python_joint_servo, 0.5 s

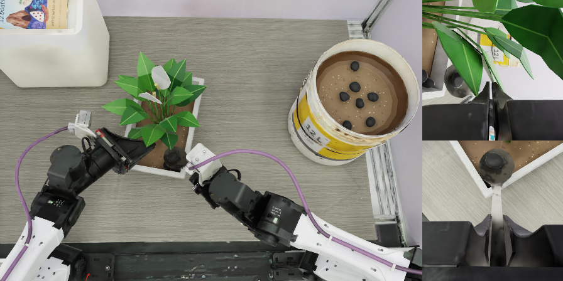R joints 62 68 53 -22 14 6, 195 -16 192, 58 58 -57, 73 -68 5, 15. L joints -18 53 29 10 25 -79, 267 106 226, 69 -68 -23, 11 -22 97, 0. Camera 3 0 1054, 31 -4 -95, -1 -100 4
right.servo_j([1.080, 1.188, 0.930, -0.377, 0.246, 0.113])
right.gripper.move(0.015)
left.servo_j([-0.321, 0.930, 0.507, 0.170, 0.440, -1.376])
left.gripper.move(0.000)

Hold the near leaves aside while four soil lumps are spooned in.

right.servo_j([1.030, 1.389, 1.114, -0.490, 0.183, -0.136])
right.gripper.move(0.000)
